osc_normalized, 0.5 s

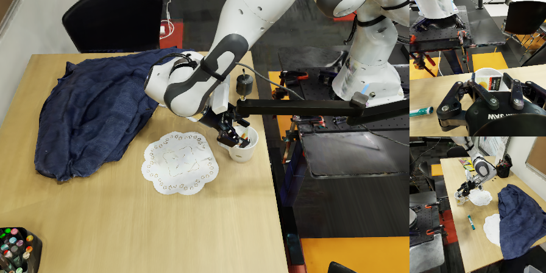R 375 159 104, -80 12 -59, 15 99 -1, 70. Camera 543 844 951, -4 -63 -78, -100 6 0

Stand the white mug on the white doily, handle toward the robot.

[0.063, 0.023, 0.170, -0.150, -0.499, -0.026, -0.62]
